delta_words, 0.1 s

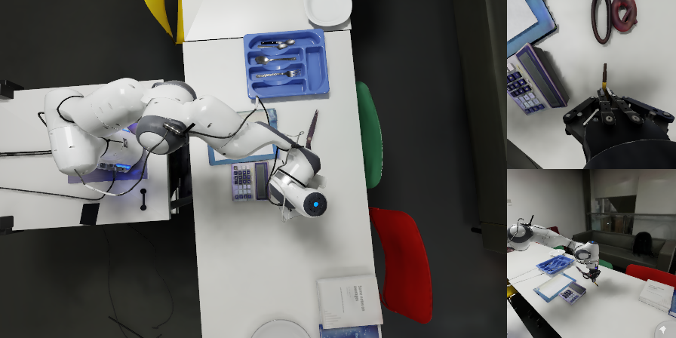R 177 1081 -46, 0 100 1, 95 1 -31, 8. Camera 1136, 1 100 6, 100 -1 0

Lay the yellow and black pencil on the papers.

R left 33 up 35 away 37 ccw 10 tipleft 1 close 8
